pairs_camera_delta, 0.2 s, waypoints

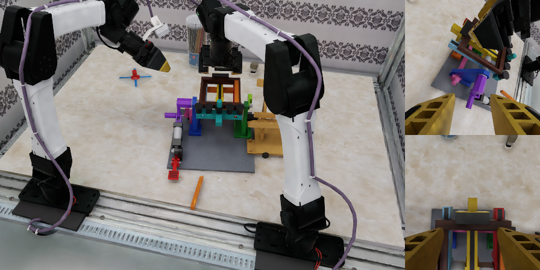R 52 -186 1006, 3 28 96, 100 3 -4, 63. L -105 -189 974, 78 51 36, 25 27 -93, 41. Camera 755, -1 -71 -70

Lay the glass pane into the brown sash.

R: position x=+0 y=-8 z=-4 rotation rx=+1.5 ry=+0.3 rz=+0.4 grip=+1 | L: position x=+0 y=+0 z=+0 rotation rx=+0.1 ry=+0.1 rz=+0.0 grip=-1
